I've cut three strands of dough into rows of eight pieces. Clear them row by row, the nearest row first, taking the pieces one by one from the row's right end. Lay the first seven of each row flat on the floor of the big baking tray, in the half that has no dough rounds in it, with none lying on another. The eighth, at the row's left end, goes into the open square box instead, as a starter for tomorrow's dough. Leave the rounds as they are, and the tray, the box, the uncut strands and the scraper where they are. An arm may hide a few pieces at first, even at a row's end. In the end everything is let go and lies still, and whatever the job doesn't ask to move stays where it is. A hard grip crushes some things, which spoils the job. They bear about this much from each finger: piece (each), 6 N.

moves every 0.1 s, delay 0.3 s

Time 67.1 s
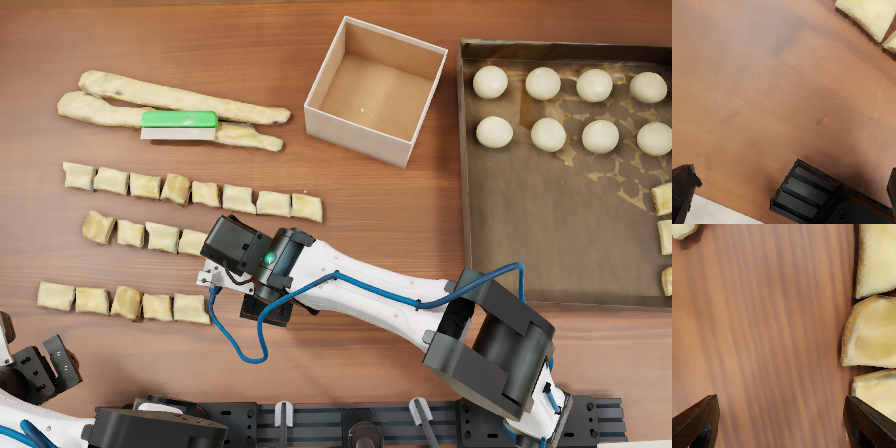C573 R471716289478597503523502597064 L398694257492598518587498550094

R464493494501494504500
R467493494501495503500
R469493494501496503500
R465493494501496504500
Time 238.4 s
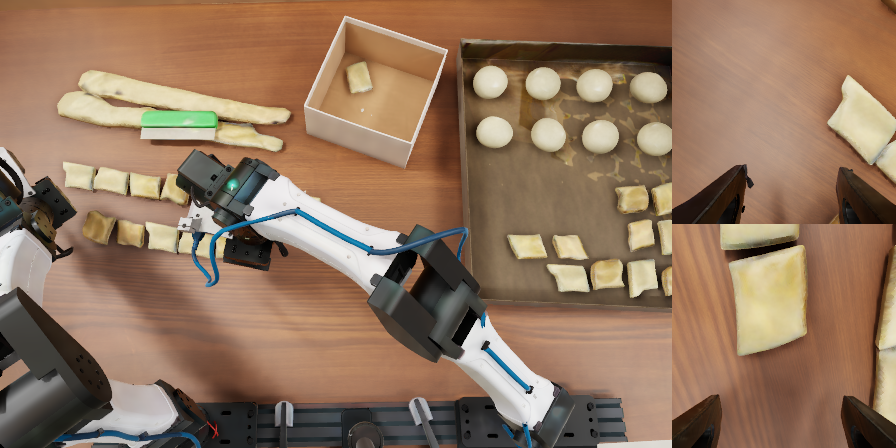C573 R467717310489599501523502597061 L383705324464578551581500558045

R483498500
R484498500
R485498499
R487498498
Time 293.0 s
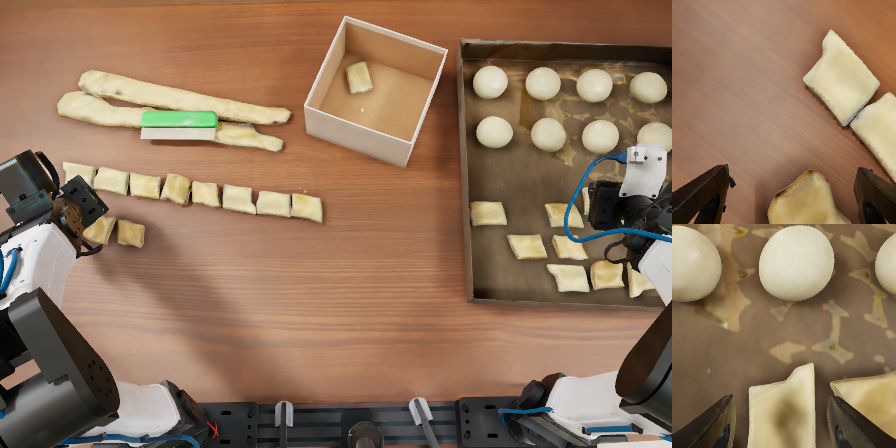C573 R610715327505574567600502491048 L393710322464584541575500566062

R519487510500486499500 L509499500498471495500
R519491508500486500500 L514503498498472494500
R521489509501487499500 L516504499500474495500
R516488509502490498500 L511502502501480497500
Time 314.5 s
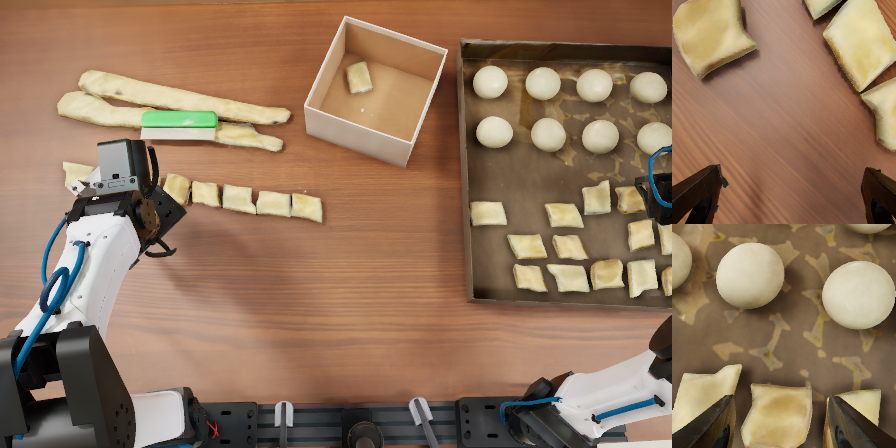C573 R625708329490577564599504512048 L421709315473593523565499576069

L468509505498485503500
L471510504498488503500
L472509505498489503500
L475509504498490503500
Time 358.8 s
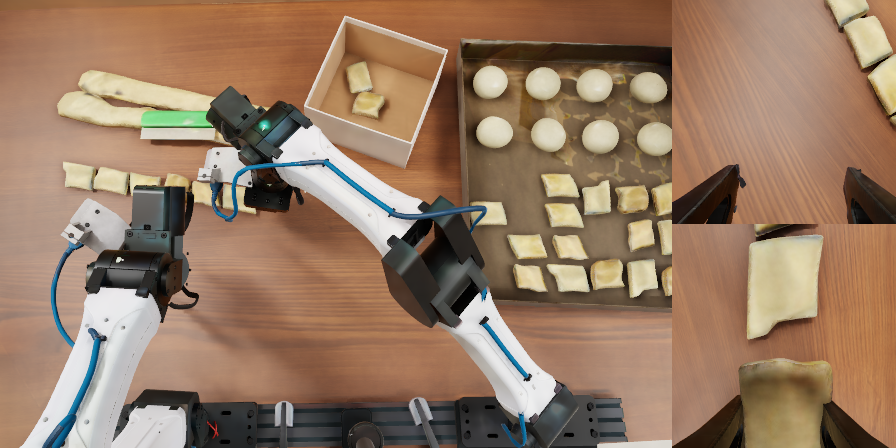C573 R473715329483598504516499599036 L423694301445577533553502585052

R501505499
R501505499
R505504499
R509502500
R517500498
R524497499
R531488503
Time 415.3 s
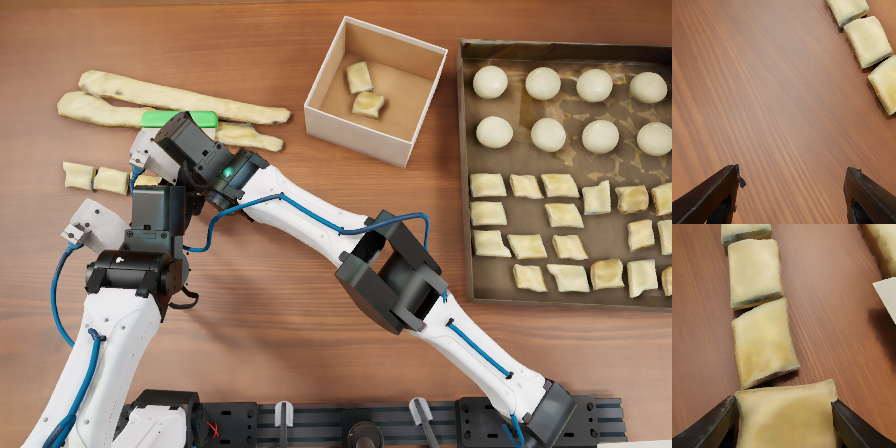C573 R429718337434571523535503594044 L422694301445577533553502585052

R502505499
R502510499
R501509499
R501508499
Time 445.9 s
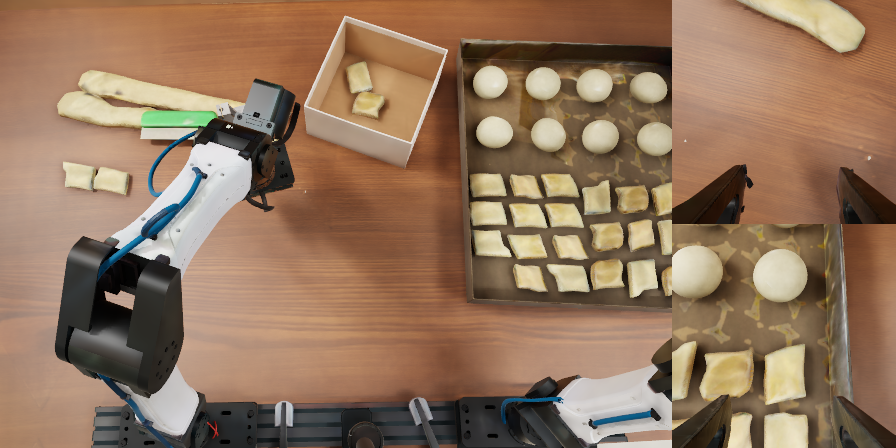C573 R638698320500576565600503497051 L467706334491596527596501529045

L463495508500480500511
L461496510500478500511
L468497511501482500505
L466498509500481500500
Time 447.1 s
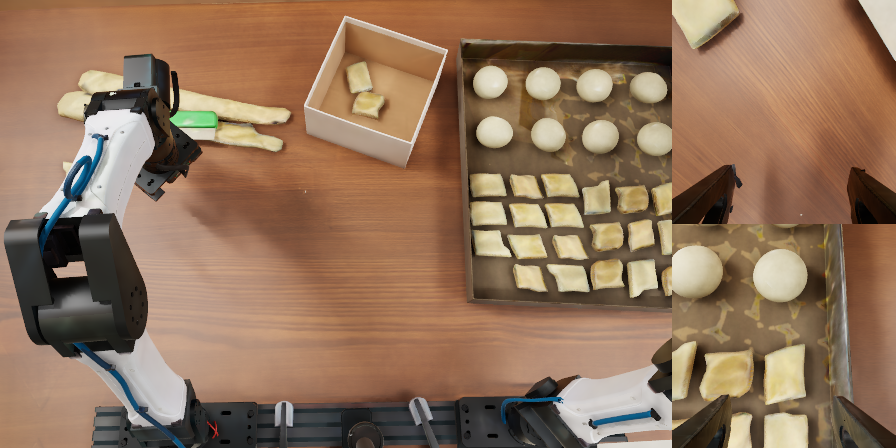C573 R638698320500576565600503497051 L429708337484598510560502580055

L462503509501478498500
L471503507501483499500
L477504506500487499500
L480504506500490500500
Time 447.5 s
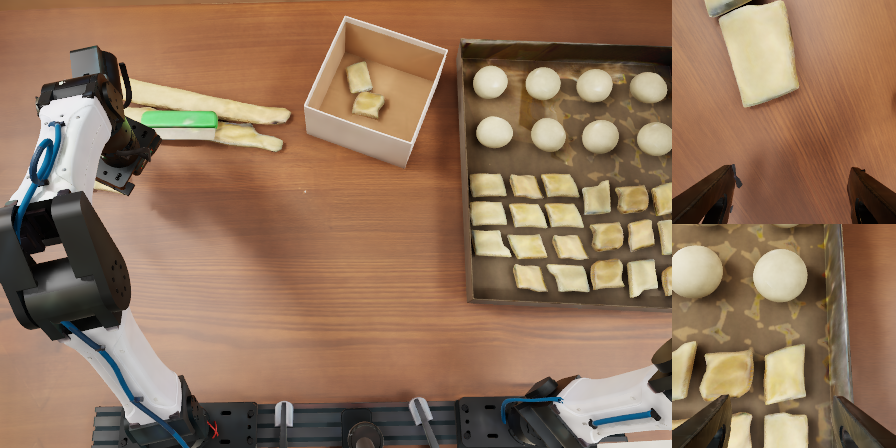C573 R638698320500576565600503497051 L414710339486599504540502592055

L481505506500491500500
L483504505500493501500
L487501504501494501500
L489500504501495501500
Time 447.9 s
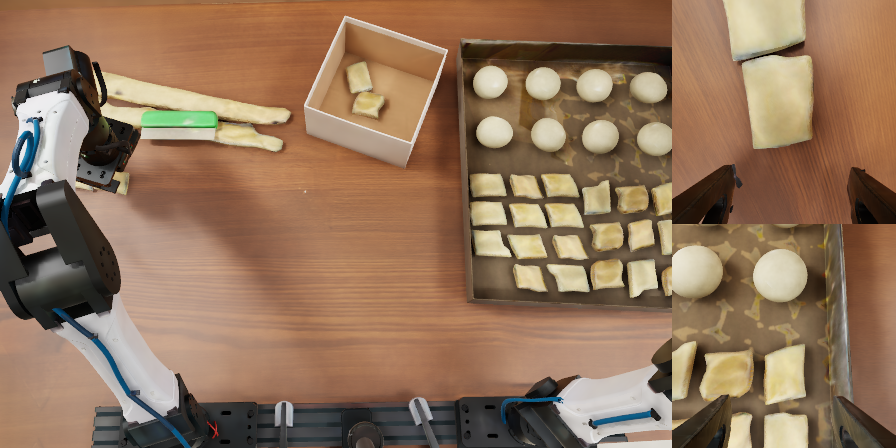C573 R638698320500576565600503497051 L407712340488599502528501596055

L488501504501496501500
L487502504500496502500
L486503505500497502500
L487502506500497502500
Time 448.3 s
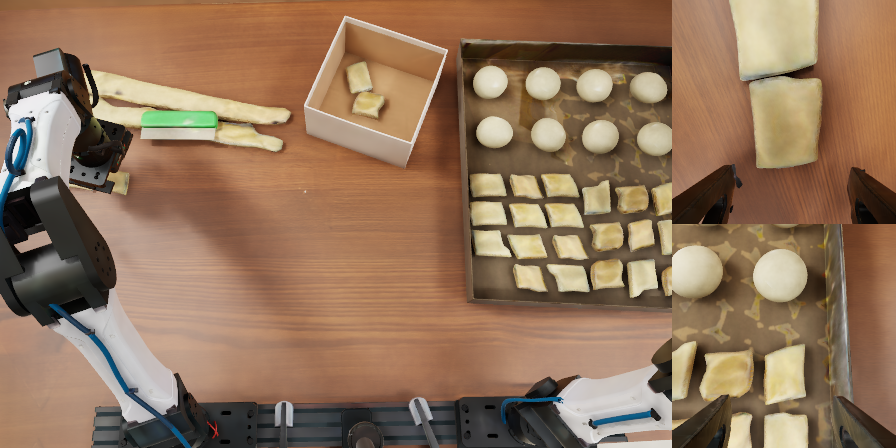C573 R638698320500576565600503497051 L405714340489599502524501597055

L489500505501498502500
L491498505
L493497504
L493497505
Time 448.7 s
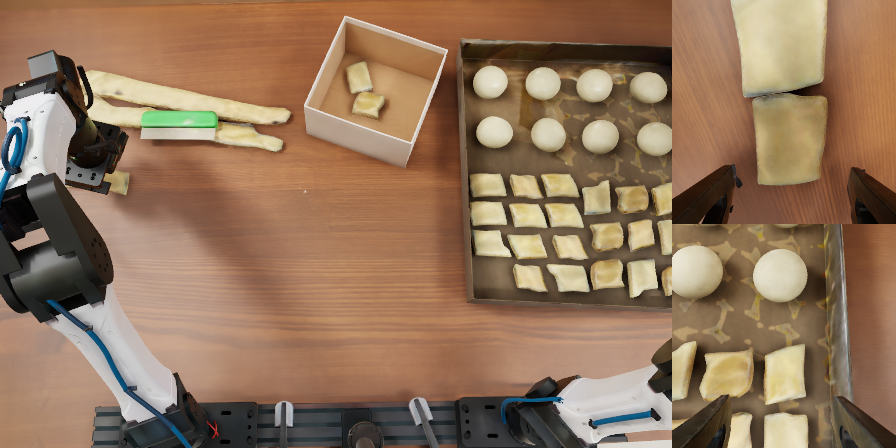C573 R638698320500576565600503497051 L402715340489599501523502597055

L493497505
L493497505
L494498503
L496500501
L497501500
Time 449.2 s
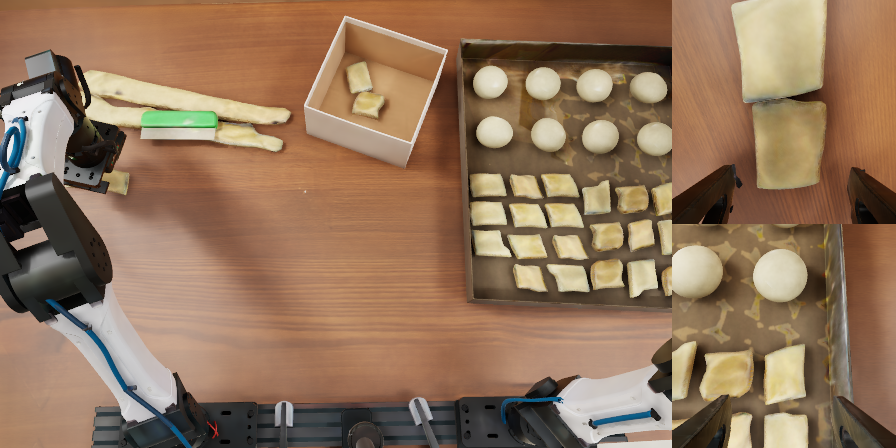C573 R638698320500576565600503497051 L402715340489599501522501598055

L497500500
L498500500
L498499500
hold
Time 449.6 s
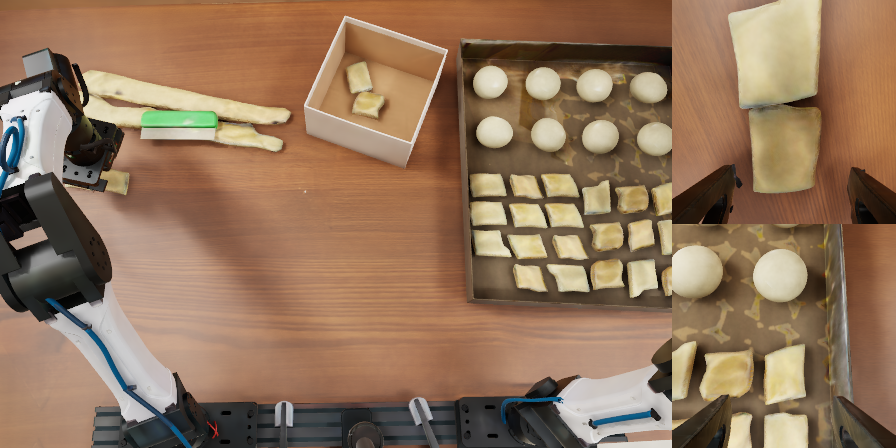C573 R638698320500576565600503497051 L401715341489599502522501598055

hold
hold
hold
L500511496498500499500
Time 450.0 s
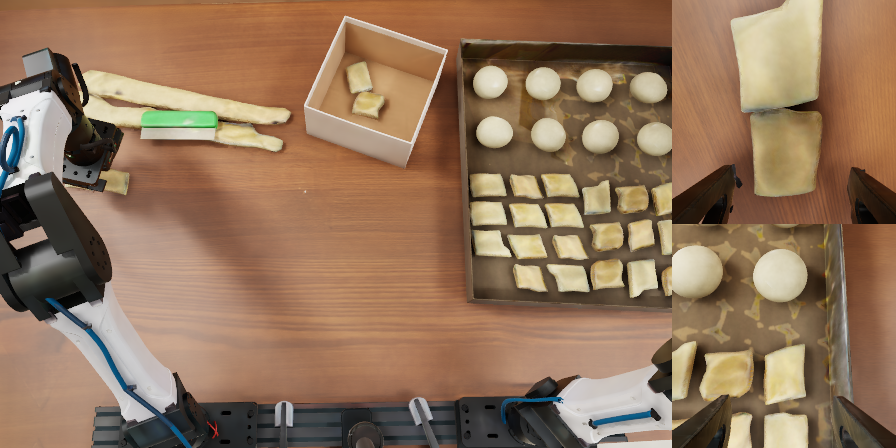C573 R638698320500576565600503497051 L401715341488599501522501598055

L500523493497500499500
L501528492497500499500
L504530487495501498500
L506525486495501498500
L505519487495501498500
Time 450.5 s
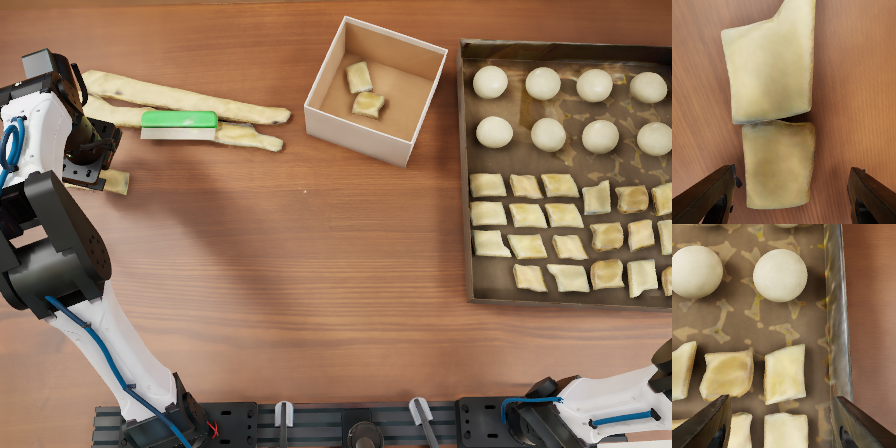C573 R638698320500576565600503497051 L399717342487599503521500598056

L504509492497501499495
L503503496499501499495
L503502496499501499495
L503503496499501499495
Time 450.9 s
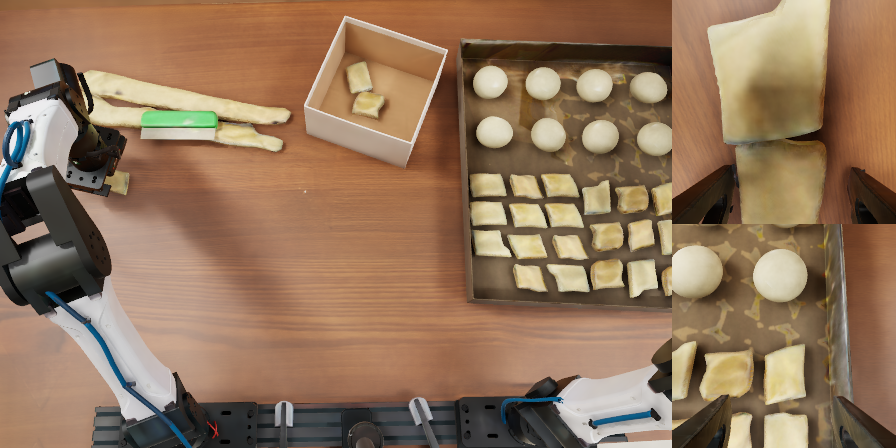C573 R638698320500576565600503497051 L399722342487599502521501598055

L503502496499501499495
L503502496499501499495
L503503496499501499495
L503502496499501499495
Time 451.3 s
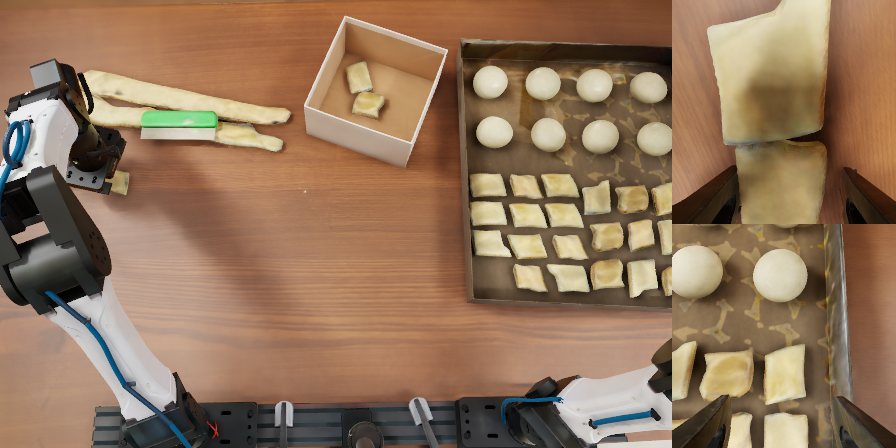C573 R638698320500576565600503497051 L399722342487599502521501598047

L503503496499501499495
L503503496499501499495
L503502497499501499495
L503501497
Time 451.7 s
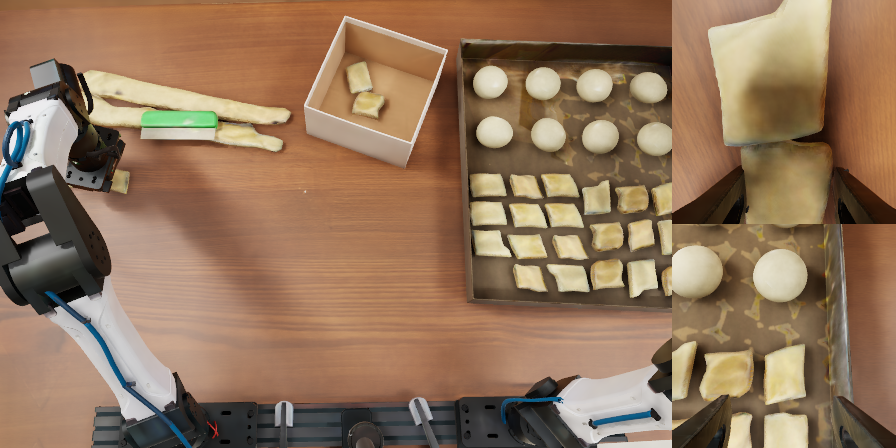C573 R638698320500576565600503497051 L399722341487599502521501598040

L503501498
L503501498
L503501498
L502501498
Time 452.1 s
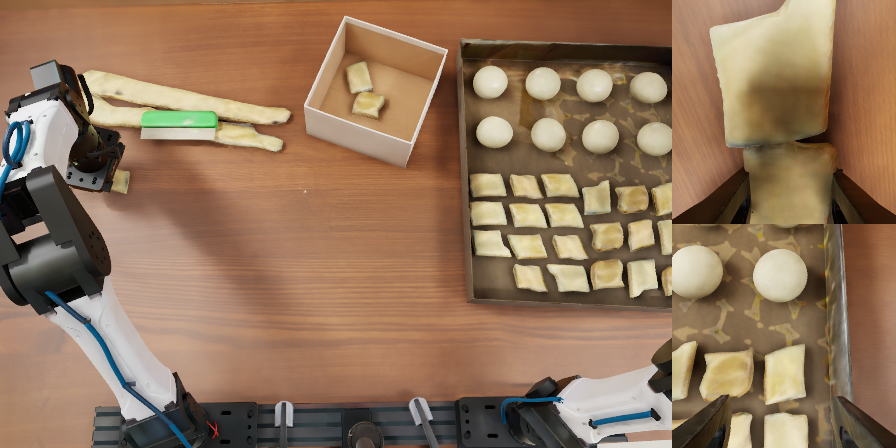C573 R638698320500576565600503497051 L399722341487599502521501598036

L503494498500501500500
L504487499501501500500
L503476500503501501500
L502466502505500502500
L500466505507500502500
L499471509507500503500
L499480507505500502500
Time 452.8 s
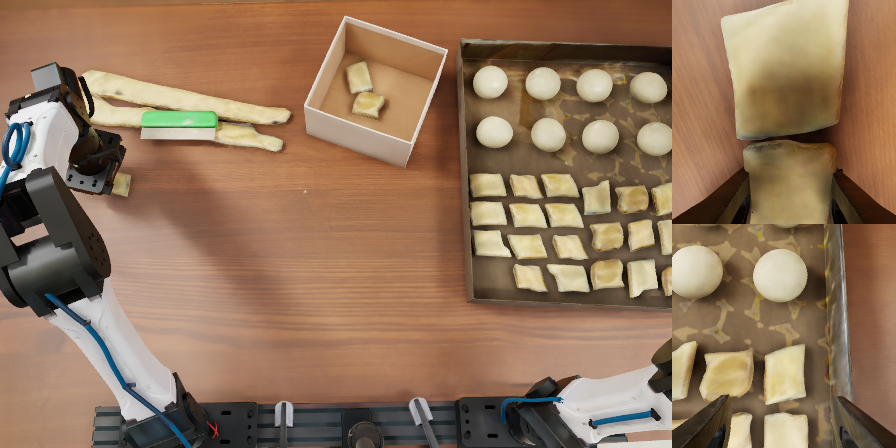C573 R638698320500576565600503497051 L400722339488599500522502598036

L500486506504500501500
L500486506504500501500
L500485506503500501500
L499486506503500502500
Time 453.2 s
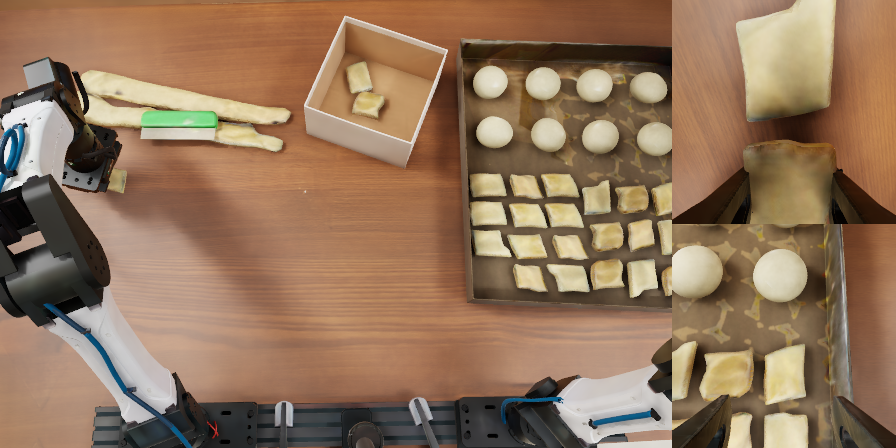C573 R638698320500576565600503497051 L400717340487599503522500598036

L499488507503499502500
L498490508503499502500
L498493507
L497495505
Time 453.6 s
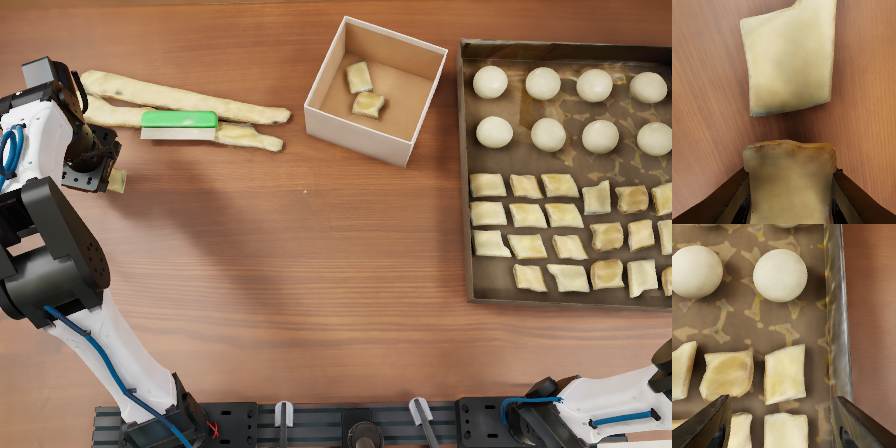C573 R638698320500576565600503497051 L400716339487599504522499597036

L498497503
L498498502
L498498501
hold
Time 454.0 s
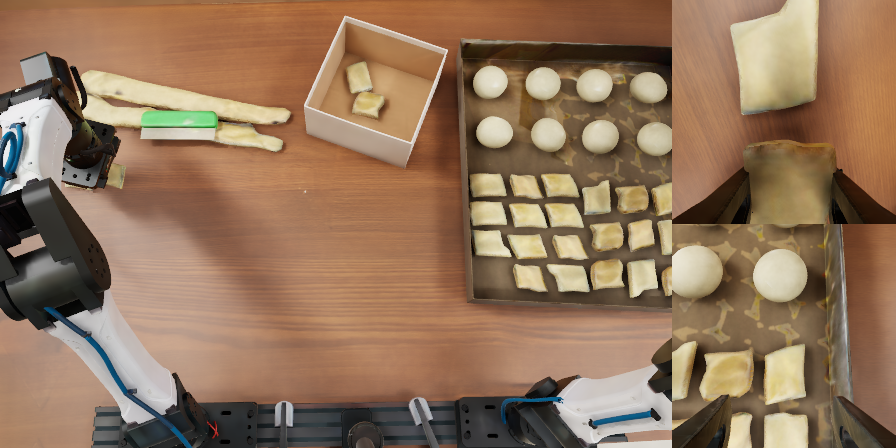C573 R638698320500576565600503497051 L400714341486599506523497597036

hold
hold
hold
hold
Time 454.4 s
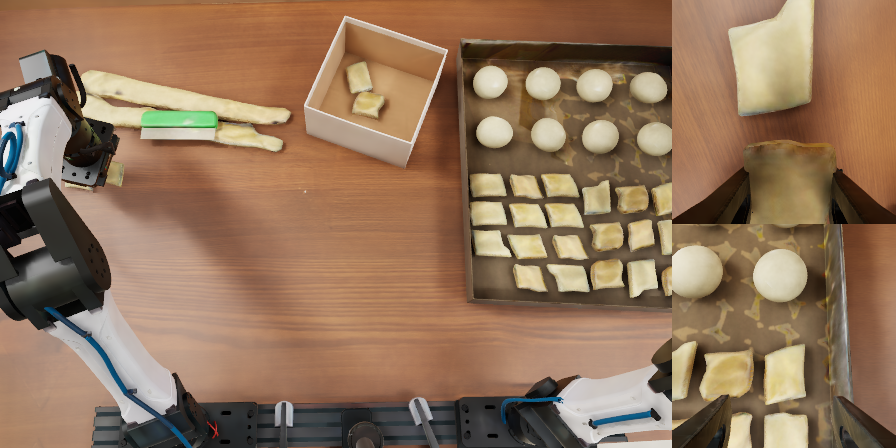C573 R638698320500576565600503497051 L400714341486599506522497598036

L504500497500502500500
L508500494500503499500
L515500487499507499500
L521504480498510499500
L528507476497515499500
L532508473497519498500
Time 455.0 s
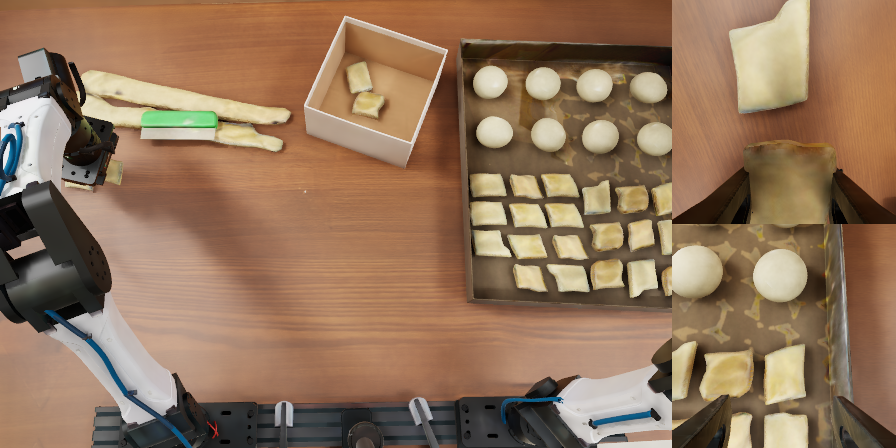C573 R638698320500576565600503497051 L401712341485599508522496597036

L536508470497523498500
L538507469497525498500
L533508475497521498500
L534508476497522497500
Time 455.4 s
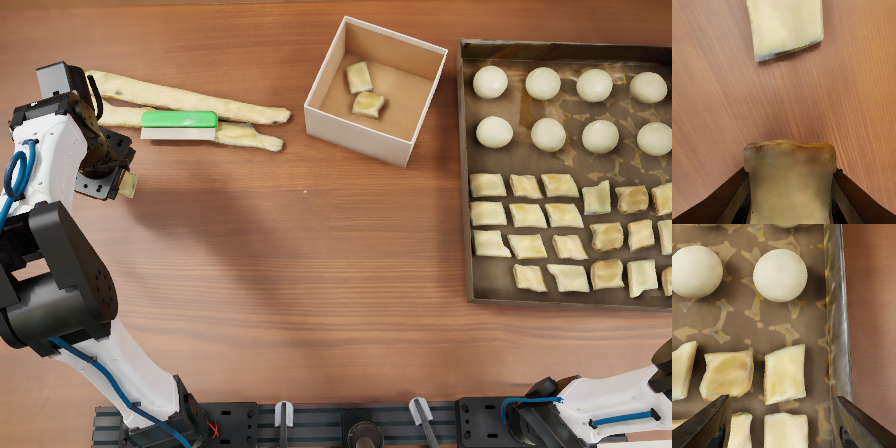C573 R638698320500576565600503497051 L409710335485598510535496594036

L536510474496523497500
L532510476496520497500
L534509477497521497500
L536509476497523498500
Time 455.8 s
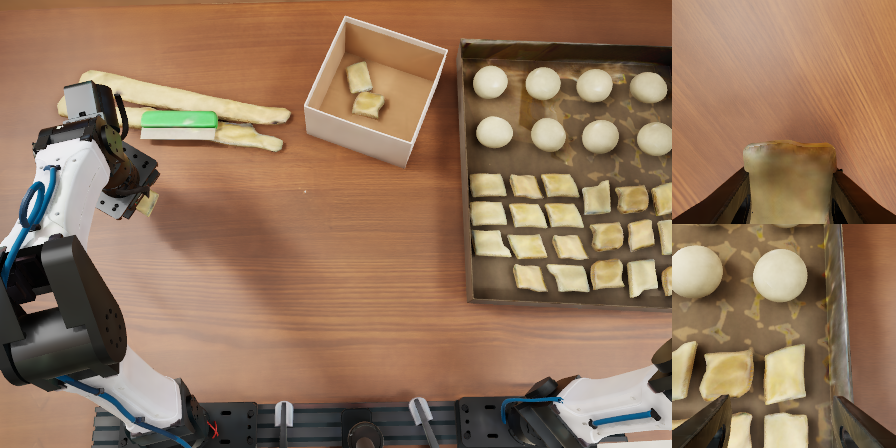C573 R638698320500576565600503497052 L420709326487598512556497583036

L533510477496520497500
L534509478497521497500
L536510475496522498500
L532511477496520498500
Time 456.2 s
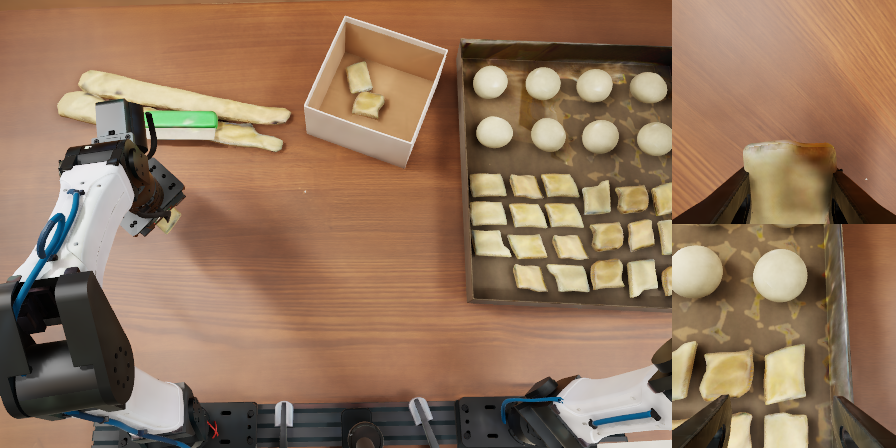C573 R638698320500576565600503497052 L429708322489598514570497572036

L534510478496521497500
L536510476495522498500
L532511478495519498500
L532510477495520498500
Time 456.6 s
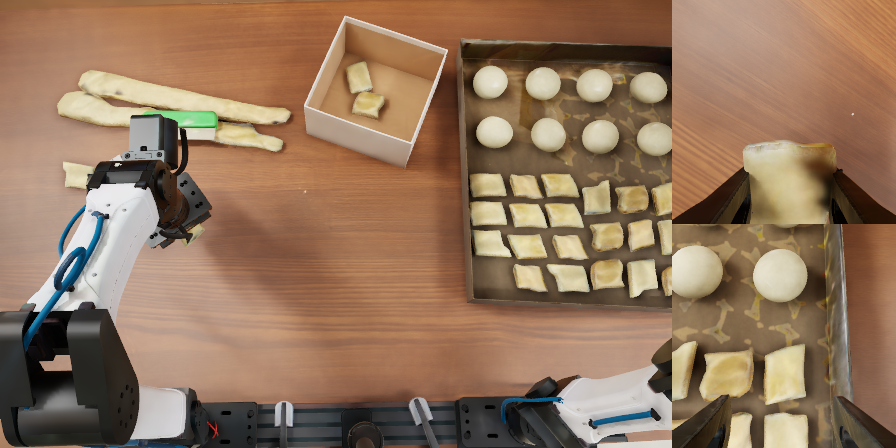C573 R638698320500576565600503497052 L440706317492598516583497556036

L534511473494521499500
L530511475494519498500
L532511476494520499500
L534511475494521499500
